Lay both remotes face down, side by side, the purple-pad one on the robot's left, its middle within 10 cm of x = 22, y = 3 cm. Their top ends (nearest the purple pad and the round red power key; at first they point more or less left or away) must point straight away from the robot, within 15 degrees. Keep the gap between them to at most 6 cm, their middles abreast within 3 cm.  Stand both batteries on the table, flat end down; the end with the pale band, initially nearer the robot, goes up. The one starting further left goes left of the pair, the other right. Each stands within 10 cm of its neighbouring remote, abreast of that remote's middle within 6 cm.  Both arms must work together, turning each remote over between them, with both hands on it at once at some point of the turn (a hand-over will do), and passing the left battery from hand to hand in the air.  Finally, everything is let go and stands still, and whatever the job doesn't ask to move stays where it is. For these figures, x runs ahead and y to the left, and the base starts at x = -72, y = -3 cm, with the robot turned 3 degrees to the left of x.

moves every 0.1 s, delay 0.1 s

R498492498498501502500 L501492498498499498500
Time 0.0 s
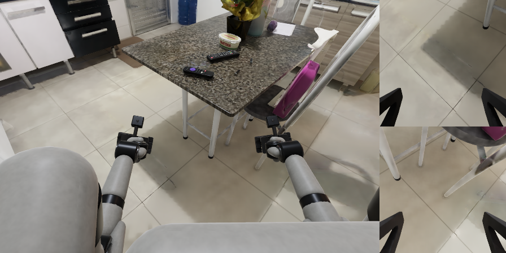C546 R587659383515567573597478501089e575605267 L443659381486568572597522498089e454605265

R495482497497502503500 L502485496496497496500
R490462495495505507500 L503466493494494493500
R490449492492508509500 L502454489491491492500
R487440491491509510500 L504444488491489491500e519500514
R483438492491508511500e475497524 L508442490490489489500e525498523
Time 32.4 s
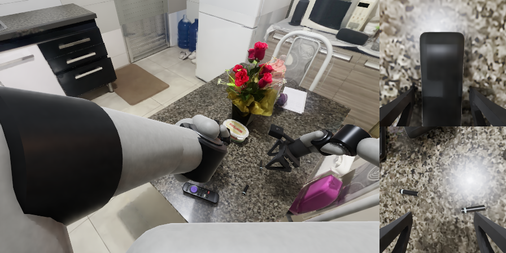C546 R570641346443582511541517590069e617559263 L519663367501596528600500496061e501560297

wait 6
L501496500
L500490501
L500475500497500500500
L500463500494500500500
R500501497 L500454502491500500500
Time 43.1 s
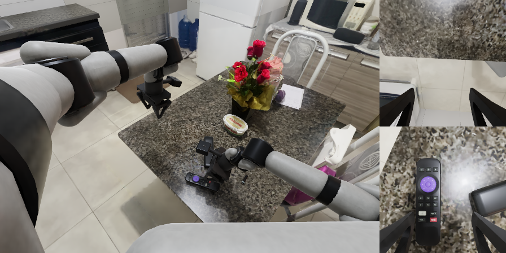C546 R518655339455588516536501593064e594585272 L468614375488599499571508430061e452537304

B482506500
B481505500
B486504500
B490503500
B495502500
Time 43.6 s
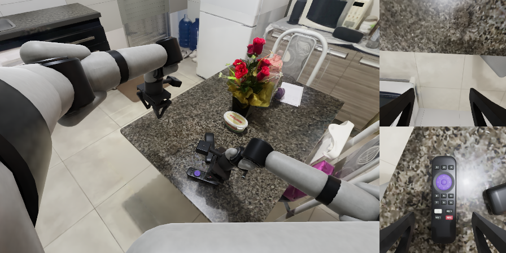C546 R521656342455588516536501593064e598587276 L471615378488599499571508430061e455539308

hold
hold
hold
R500504501502499501500
R499508503503499504500
R500515502502499505500
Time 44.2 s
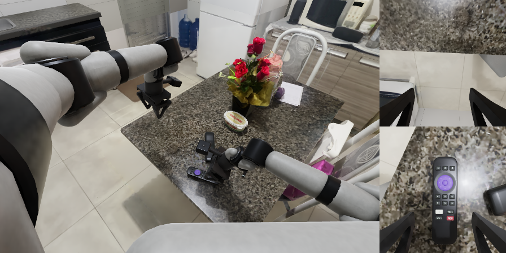C546 R520656344452586518534499594064e597587275 L471615379488599499571508430061e456539308

R502521500501499505500
R502521499
R501519498 Le504494501
R499515498 Le505493501
R497512498 L498498501
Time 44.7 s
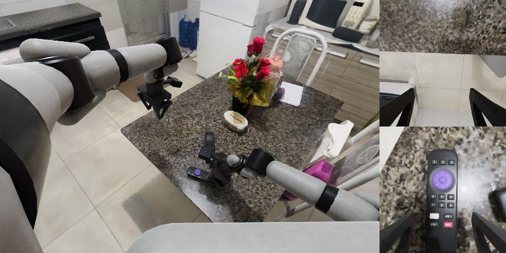C546 R521665344449584519534499594064e596590273 L471615378488599498571507430061e456538308

R498510498 L501498502
R499510498 L502501500
R499508499
R499506499
R499504499
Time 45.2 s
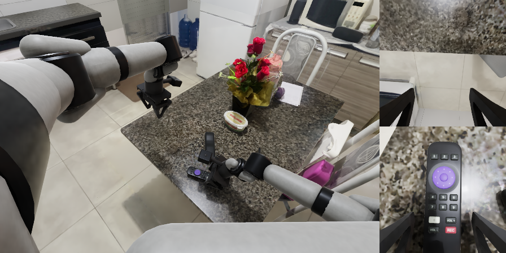C546 R521669344449584519534499594064e595591273 L472615379488599499571508430061e457537308

R499504499 L498501499e505493500
R499504498 Le506493500
R499502498 L500499502
R499501499500500501462 L501499503
R499501499500500501462 L502501499
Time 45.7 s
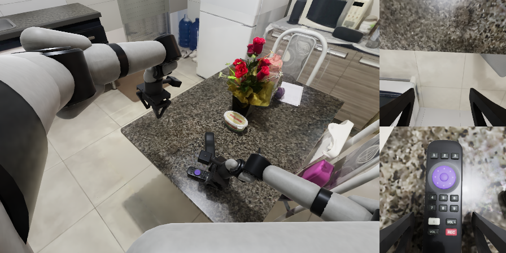C546 R521670344449584519534499594051e595592273 L471615379487599499571509430061e457535308

R499501499499500500476
R499501498499500500489 L499502499
R499501499500500500489 L498501501
R500501499500500500489
R500496499
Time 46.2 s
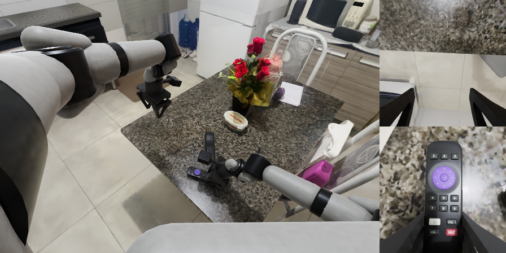C546 R521670344449584519534499594038e595592273 L471615379488599499571508430061e458535308

R500491499
R499483501499501503490
R499477504497503505490
R500479509494506509490
R498483510492508512490 Le505494500
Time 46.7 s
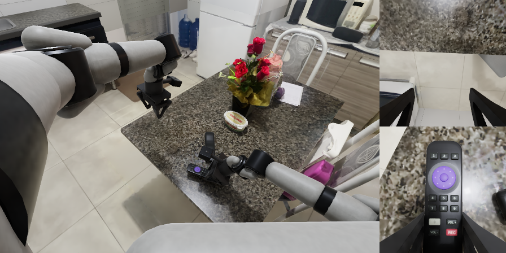C546 R520663345445581518539506592038e596591273 L471615379488599499571508430061e458534308

R497487510491509514490 Le506493500
R494491506489509515490 L500498501
R493491507489509515490 L500498502
R497493508489509515490
R495492508490509515490 L502502499499498497500
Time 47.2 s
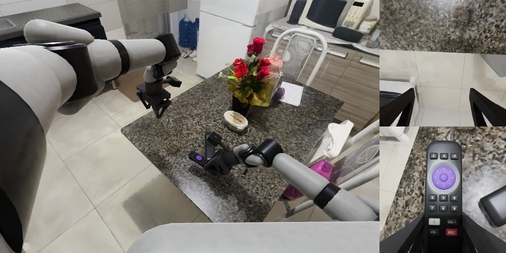C546 R520657351430569517549530582038e594594272 L471615378488599499571508430061e459533308

R495492508490509515490 L504503499499497495500
R494491508489509516490 L508506499499493490500
R496490509489510516490 L511510498499491485500
R496490509490510515490 L508514496498489484500e490508498
R494490508490509515490 L506515495498489484500e490508498
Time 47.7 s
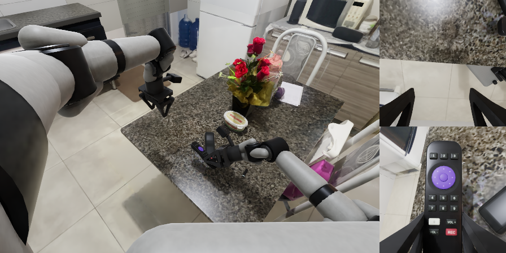C546 R519652357418553520552555566038e589598271 L476616379507600498578494438061e456535308

R494491509489509516490 L510512497498489483500
R495490510490509516490 L509512498498489483500
R495489510490509516490 L509513497498489483500
R495489509490509516490 L509514496498489483500
R495489510490509516490 L510513496498489483500
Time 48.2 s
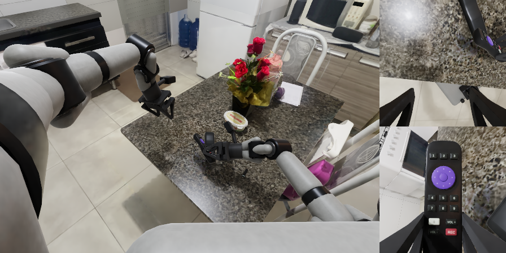C546 R518648362410536526544577546038e583601271 L482620378536593500583468453061e451541306

R496489511490510515490 L511513497498489483500
R496489511490510515490e478510500 L511513497498489483500
R496490511490510515490 L510512497498489483500
R495491511490510516490 L510512497498489483500
R495491510490510515490 L510512498498489483500
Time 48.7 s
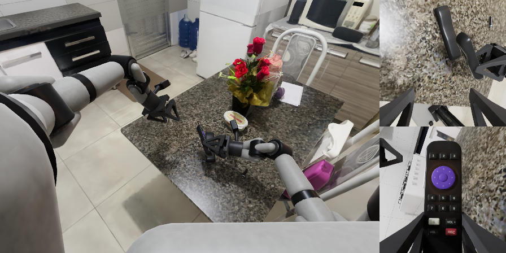C546 R517642367409518537528593525038e574605271 L489624378562578507576443469061e444550303

R497490511490510515490 L511513497498489483500
R496489511490509515490 L511513497498489483500
R496490511490509515490 L511512497498489483500
R496490511491509514490 L510512497498489483500
R496493508493507511490 L510512497498489483500
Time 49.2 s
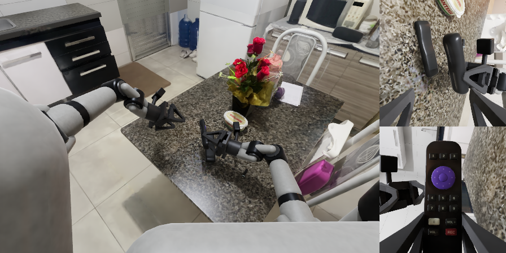C546 R517638373414504551508600505038e564607272 L495628378580557519560422482061e440560298

R497495505495504508490 L510512497497489482500
R498497502498502504490 L511511497497489482500
R499499501 L513510498498489481500
R499499501 L513509498498489481500
L512510498498489481500
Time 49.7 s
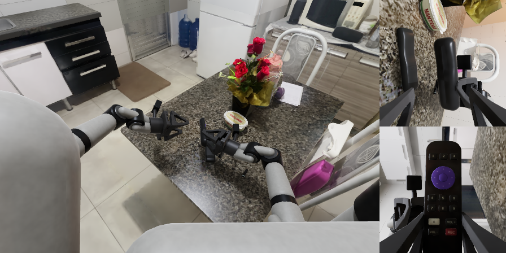C546 R516637373416501554502600500038e560608272 L500633378588533534537407493061e439571292

R500498502 L513509497498490482500
R500498501 L514507498498491484500
L512504498499493487500
L509502500499494489500
L507502501499494489500
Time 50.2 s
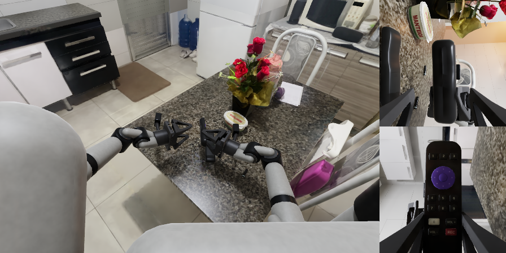C546 R516637373416501554502600500038e560608272 L504636377588514545516401499061e441579287

L508503501499494489500
L507504499499495491500
L504505499499495492500
L503504501499495492500
L503503501499496494500
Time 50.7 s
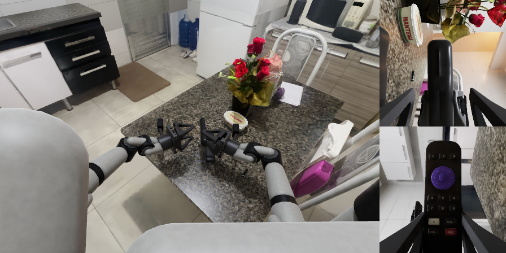C546 R516637374416501554501600500038e560608272 L508636377586502551503400499061e443584286

L502502500499498497500
hold
hold
hold
hold
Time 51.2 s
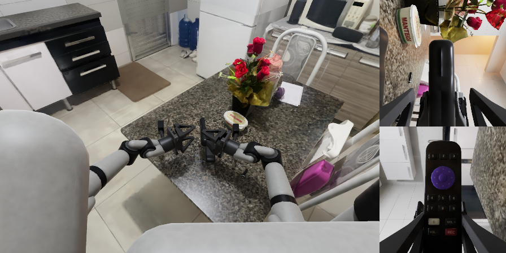C546 R516637374416501554501600500038e560608272 L508637377585501553501400500061e443585285

hold
hold
hold
hold
Le504513492
Le510525485
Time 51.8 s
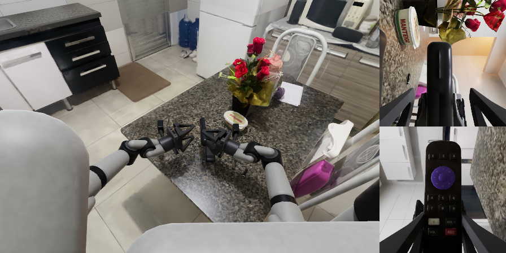C546 R516637374416501554501600500038e560608272 L507636378584499554499400499061e445587284

L502505497e516530482
L505507495e522530483
L502506496e527530484
L499504497e532529485
L497506497e537528486
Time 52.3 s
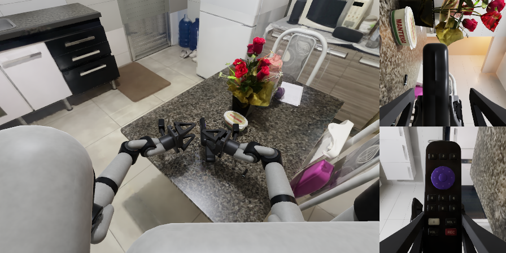C546 R516637374416501554501600500038e560608272 L509634378585498552498400498061e452596279

L494509497e538523489
L493509498498498502500
L492508498498498501500
L491508498
L492507499
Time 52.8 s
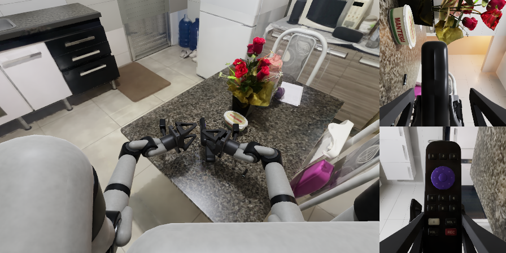C546 R516637374416501554501600500038e560608272 L509636377585499553499400499061e460602277

L495504500
L496502500
L497501500
L498502500
L499502500
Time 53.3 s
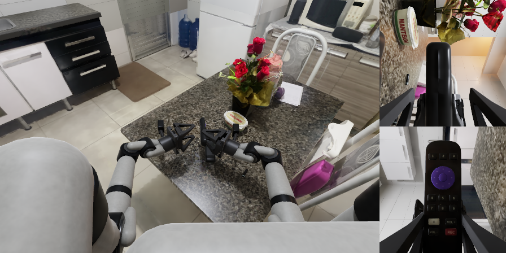C546 R516637374416501554501600500038e560608272 L508636377585499553500400500061e462603276

L498502500
L499502500
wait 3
L503501502
L506502504501499500500
L511502508502498499500
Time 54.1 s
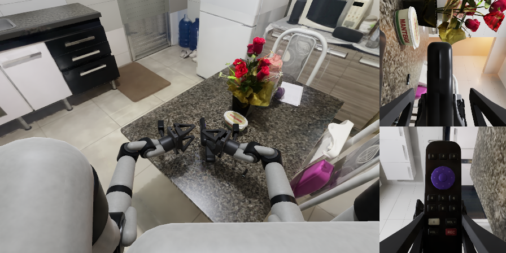C546 R516637374416501554501600500038e560608272 L508637377584500554500400500061e463602277

L515502510502498499500
L518499509
L516496510
L512495510
L511496508
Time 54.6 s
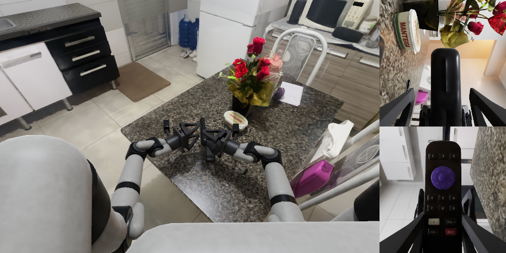C546 R516637374416501554501600500038e560608272 L514638381583500555500400499061e466602280

L509497506
L507497504
L505498503
L504498503
L504498502501500500464
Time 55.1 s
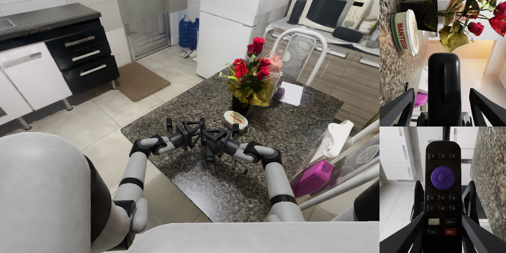C546 R516637374416501554501600500038e560608272 L516638383583500555500400499061e467601282

L503497501501500500464
L503498501501500500477
L503499501500500500489
L502499501500500500489
L502500500500500500489
R500501500500500500527
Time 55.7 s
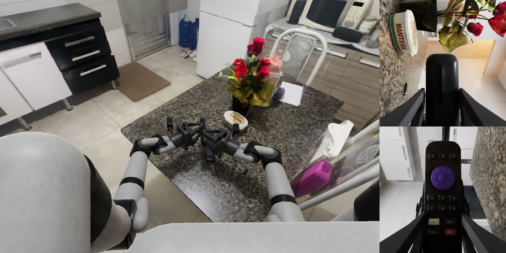C546 R516637374416501554502600500038e560608272 L516638383583499556500400499038e467600282

R500501500500500500527
R506501496500500500521
R513501492
R524502486499500498500 L499502501500500502490
R533507481498500495500 L498504501500500505490
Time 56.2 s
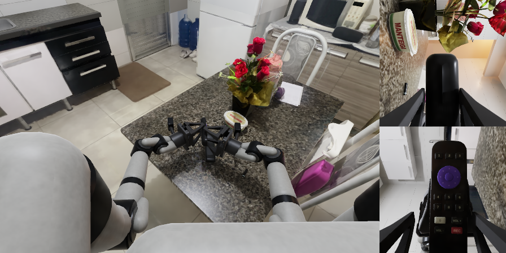C546 R520635372416500554501600501063e561608270 L517638383583500555500400499038e467601282

R524508485498500495500 L498503501501500505490
R523508491497500491500 L498507501501500510490
R526507494496500486500 L497513500500501516490
R533505498496501482500 L495515500500501520490
R532506498496500481500 L493514501500500521490
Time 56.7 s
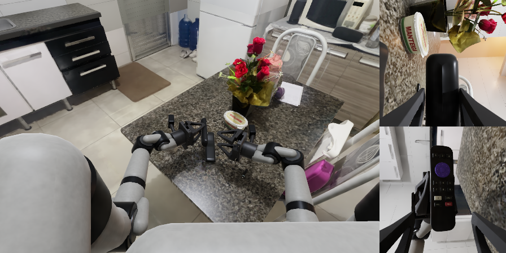C546 R534638368418519554520598496063e565609267 L517640384582516555520402498038e467601281

R531505499496500481500e517497501 L494514501500500521490
R533503501497500480500e519496502 L495515501500501521490
R533505500496500480500 L494515501500501521490
R529505500496500480500 L493514502500500521490
R523506500496500480500 L493511504501500521490
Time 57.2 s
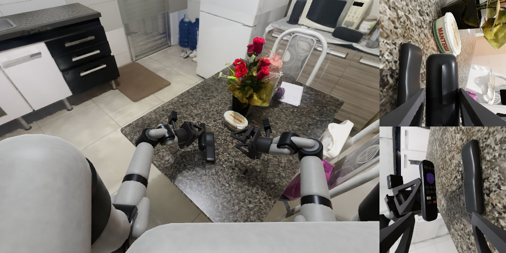C546 R548640368429547552550586490063e569608268 L515647384571544554553415499038e467601280

R517506500496500480500 L493511504501501521490
R513507500496500480500 L494509504501501521490
R509506501496500480500 L493508505502500521490
R506506501496500480500 L494509505502500520490
R507506501496500480500 L495509505501501520490
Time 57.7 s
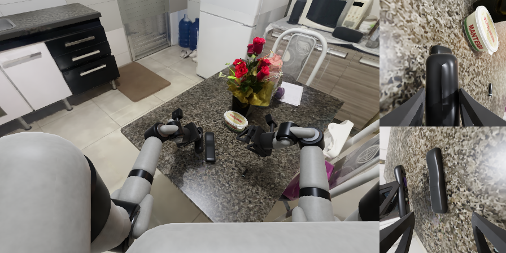C546 R555644368451573547577562484063e566607271 L512653385552566554580440498038e469600282

R506504501497500482500 L495509506501501521490
R507504501497500481500 L494510505501501521490e518499507
R507505501496500481500 L494511504500500520490e522500505
R507505501496500481500 L497511502499500519490
R508504501496500481500 L497513500499500520490
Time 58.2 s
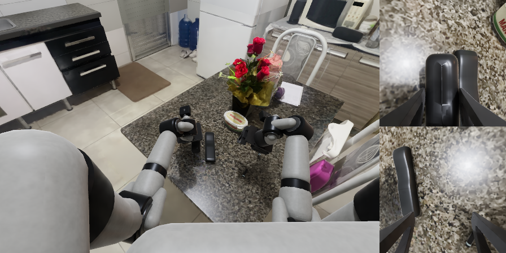C546 R558647369477588542593533481063e558606275 L510657387526580555596471497038e476598286

R508504500496501482500 L495512502500501521490
R506503500497501487500 L498511504500501517490
R504502500498500491500 L499515501499500514490
R504502499499500495500 L495516501499499509490
R502501499 L498512501
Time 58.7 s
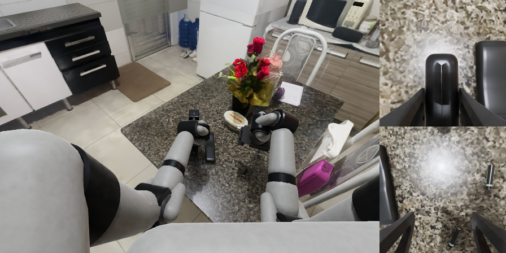C546 R561647369495592539597513480063e553606276 L508663388503584554600499496038e484596288

R502502499 L499512500e510501498
R502503499e491500500 L496509502e512502498
R502502499e490500501 L502509500
R495500500 L504510498
R498501499 L500511499
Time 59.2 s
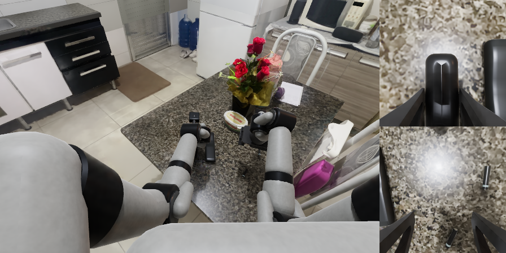C546 R561647369496592539597512480063e551605277 L508667388502584554600500497038e489596289

R500502498 L498510499e511501498
R500502499 L499504501500501500521e511502497
L503503498500501499521
L503504497499501499516
L502504498
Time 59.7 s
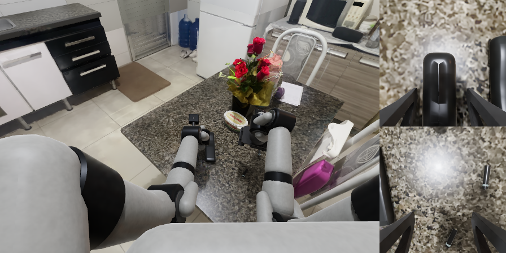C546 R560648370496592538598512482064e551606278 L506669389500583555600501499057e491596288

L501503498
L501502499
L499502499
hold
hold
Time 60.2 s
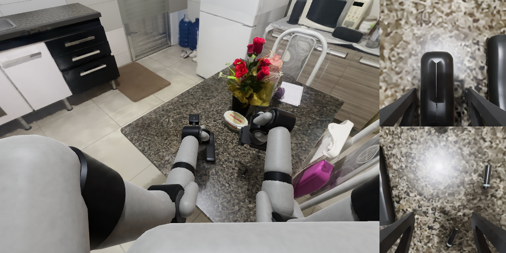C546 R560648370496592538598512482064e551606278 L506670389501584555600500498057e491597288

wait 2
L500493500
L499485501
L492474501500500497500
L484471498499501495500e497512486
L484481497500501496500e500510488
R501502497499501500469e490500500 L479490494499501493500
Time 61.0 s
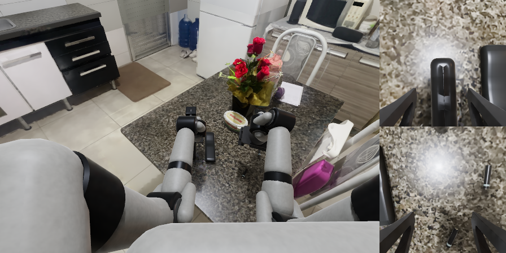C546 R561648369497592538597512480064e550605277 L503657389506583555600497494057e488599285

R501504495498502500469e486500500 L472493491497502489500
R498505495498503500481 L460489494497501490500
R498508492497505499500 L460489494497502490500
R500510488496508499500 L465486497499503489500
R502512485495509498500 L462485498499502489500
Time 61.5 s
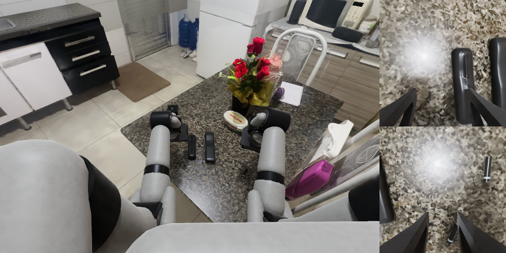C546 R560650365499594534596511474032e544604276 L490653385526583549596475491057e479602282

R503508491497506499500 L474492498499501494500
R503509490496507499500 L475491498499501493500
R504511487495509498500 L474488497499503490500
R502514483494510498500 L459484497499502489500
R501511488496506498500e479493501 L471489499500501494500
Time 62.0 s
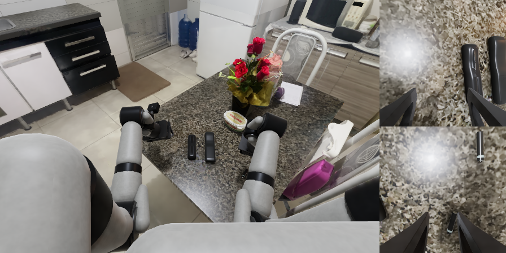C546 R561654360505596527592507461032e535603276 L475648382542579545590459488057e466600282

R502510490496506498500e481492503 L479491499499501495500
R496508493497505501500 L483492498499502493500
R499507493497505499500 L476491498499502493500e472489502
R501510491497505499500 L476494498499501495500e474490501
R501510491496504499500 L483495499499501496500
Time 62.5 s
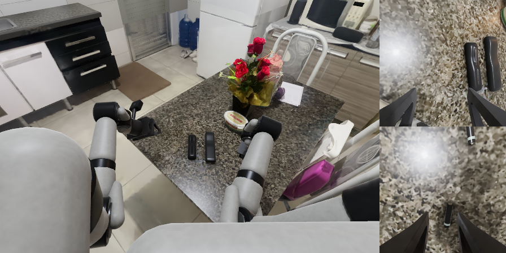C546 R560657357508597523589503454032e528600277 L464645380550575543585449488057e455597281

R500508493497503499500 L488495501500500497500
R500505495498502499500e491494503 L489495501501500498500
R501505495e491494503 L491496501501500497500
R497505498499501501500 L491496501
R499504498499502500500 L490496501500500498500
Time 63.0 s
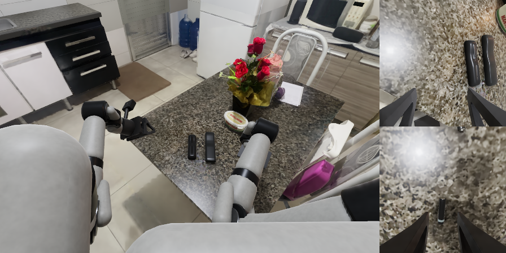C546 R561659354510598519587500451032e525598278 L460643379554573542583445488057e450594282

R499504498 L491495501500501497500e487492502
R500506496498501499500 L492497501
R501505496 L494499502
R501503498
R501503499
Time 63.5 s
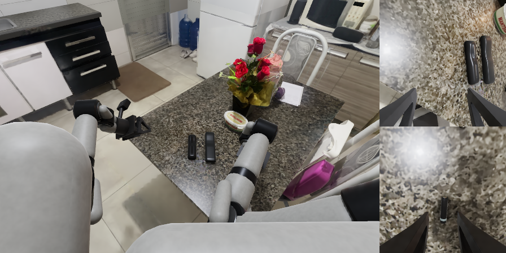C546 R560660354510598519586501449032e523597278 L457642379556572541581443488057e447592282

R501503499
R501503499
R501502500
hold
hold
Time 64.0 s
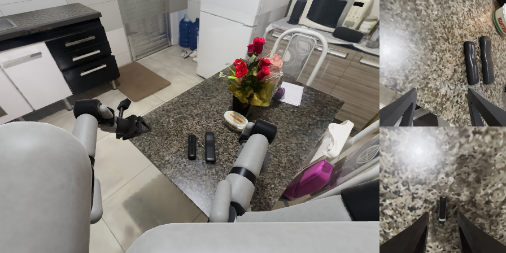C546 R560661353510598517586500449032e523597278 L458642380556571542581443488057e447592282

hold
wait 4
R500504500
R500508500
R500513500500499500500
R499516501
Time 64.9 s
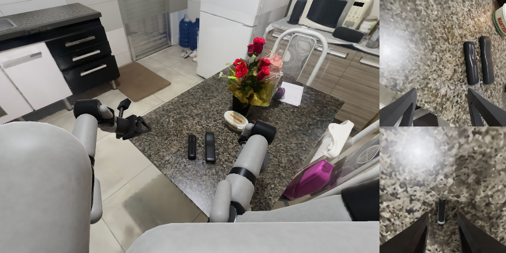C546 R561663354511598517586499449032e524597279 L458642380557571542581443487057e447592282

R499516501
R499514501
R499511501
R498509502
R499508502
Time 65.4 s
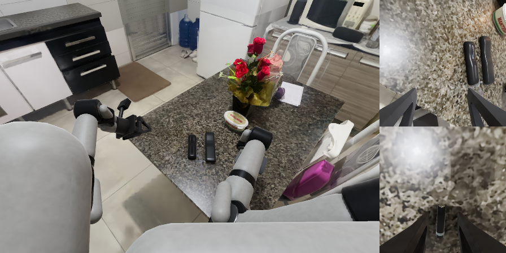C546 R561669354512598517586499450032e524597279 L458642380557571542581443487057e447592282

R499507501
R499505501
R499504501 Le494498499
R499504501 Le494498498
R499503501 L497501499
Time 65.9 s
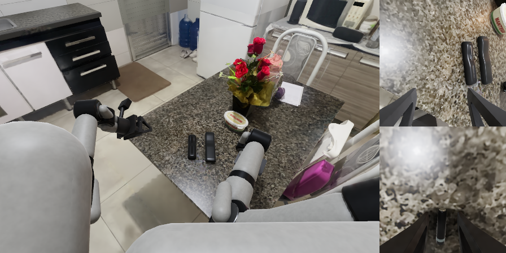C546 R560671354511598517586499450032e524597279 L459641380558570541580442487057e446592282

R499502501 L497501500
R499502501
R499502501
Re504504498
R500501500500499500474e504504498
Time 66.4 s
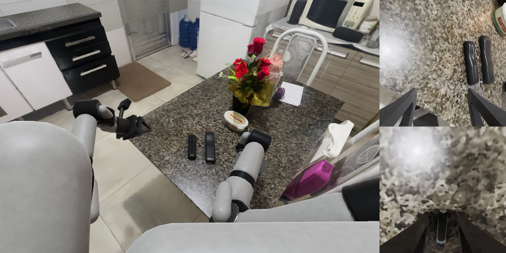C546 R560672354510598518586501450032e525597279 L458642380557571541581443487057e445591282

R502501499499499499474
R499500500499499500487
R498500500
hold
hold
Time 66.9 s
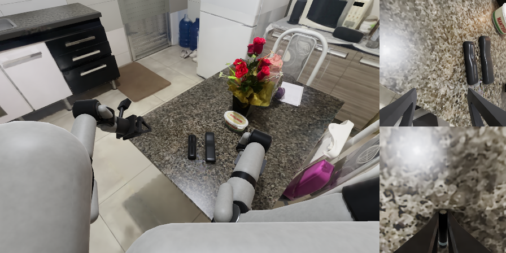C546 R561672354511598517587499450009e525598279 L458642380557571541581443487057e445591282

hold
R500495500
R499489500
R494481504503501503500
R490479505504501506500
R477484508506500513500 L502501499500499498475
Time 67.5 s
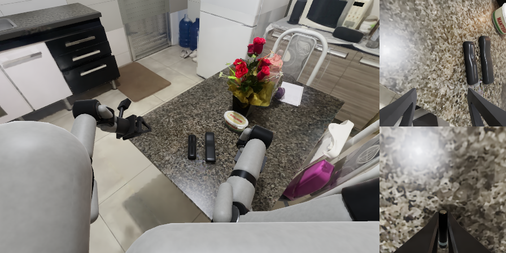C546 R559665355508598519587502451009e525598279 L458642380557571541581443487057e445591282

R468487514509499517500 L503501499500498496475
R479494509506500511500 L502501499500498497485e497501497
R479495508505500511500 L506501498501497494500e500505494
R472493511507499515500 L508501498501495491500
R478494509506500512500 L504504497500496493500
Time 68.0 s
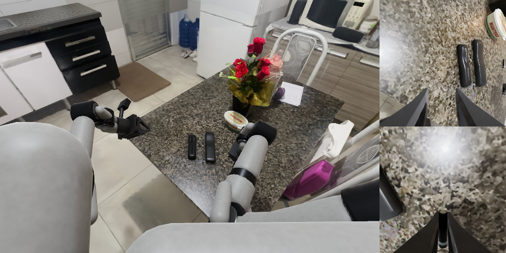C546 R545660360484594529584529454009e524597278 L458641379560566545577437491030e446593280

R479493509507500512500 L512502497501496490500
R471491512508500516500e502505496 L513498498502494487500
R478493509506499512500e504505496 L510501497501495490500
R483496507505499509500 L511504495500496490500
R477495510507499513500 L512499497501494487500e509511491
